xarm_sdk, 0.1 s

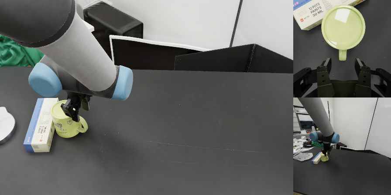R 569 27 116, 2 6 -100, 92 -39 0, 45. Camera -76 -201 821, 71 3 -70, 4 -100 0
arm.set_servo_cartesian([569.1, 27.3, 116.2, -179.8, -3.4, 66.8])
arm.set_gripper_position(449)

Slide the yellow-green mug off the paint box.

arm.set_servo_cartesian([569.8, 29.8, 113.4, -179.8, -2.1, 66.4])
arm.set_gripper_position(451)
